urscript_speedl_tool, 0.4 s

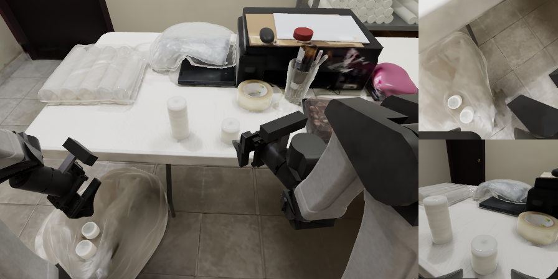R 93 457 413, -45 7 89, 89 0 45, 67. L -343 586 299, 28 90 32, 79 -3 -61, 74. Camera 514, -1 74 67, 100 1 0

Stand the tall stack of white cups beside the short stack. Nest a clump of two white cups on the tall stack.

speedl(in_tool([0.000, 0.000, 0.000, 0.00, -0.01, 0.00]), a=5) # right
rq_move(19) # right
speedl(in_tool([-0.081, -0.028, 0.072, -0.10, -0.14, 0.19]), a=5) # left
rq_move(1) # left
